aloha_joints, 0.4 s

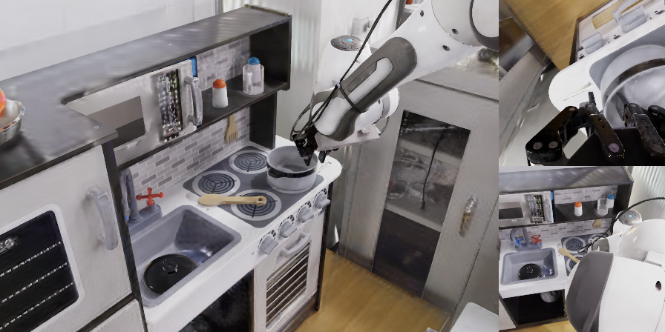R joints -40 28 13 -113 -19 157 16, 613 -313 119, 26 -16 -95, 53 85 0, 33. Camera 82 531 737, 56 -63 -54, -75 -66 -1
[-0.705, 0.496, 0.229, -1.979, -0.328, 2.749, 0.286, 0.38]

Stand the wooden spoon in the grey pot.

[-0.731, 0.429, 0.264, -1.992, -0.293, 2.697, 0.252, 0.39]
